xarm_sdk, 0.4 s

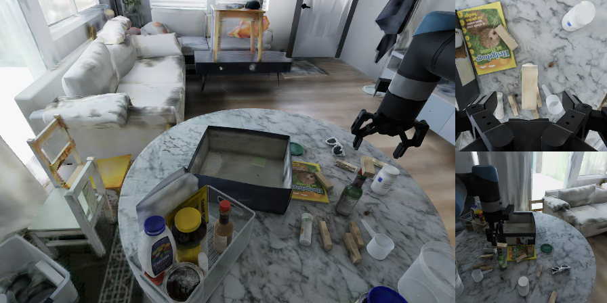R 469 -164 237, -1 0 -100, -87 -49 0, 85. Camera 376 437 585, 57 -54 -62, -66 -75 4
arm.set_servo_cartesian([469.1, -163.7, 236.8, 179.8, 0.2, -60.5])
arm.set_gripper_position(850)

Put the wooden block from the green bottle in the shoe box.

arm.set_servo_cartesian([469.6, -162.4, 207.4, 179.8, 0.2, -61.9])
arm.set_gripper_position(520)
